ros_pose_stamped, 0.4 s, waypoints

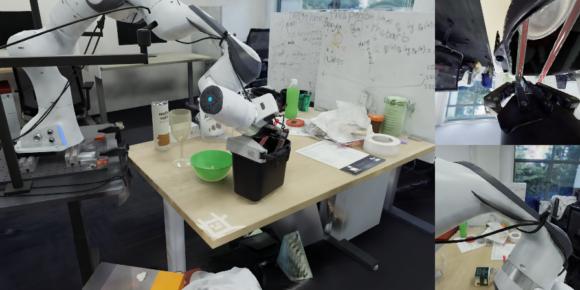R 681 -392 184, 78 35 -51, -41 91 0, 11. Camera 189 -1250 561, 29 88 -39, 95 -31 0
pose: {position: {x: 0.6814, y: -0.3918, z: 0.1838}, orientation: {x: -0.183, y: 0.850, z: 0.104, w: 0.483}}
gripper: {position: 0.0106}

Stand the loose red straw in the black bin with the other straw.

pose: {position: {x: 0.6784, y: -0.3896, z: 0.1812}, orientation: {x: -0.183, y: 0.851, z: 0.104, w: 0.481}}
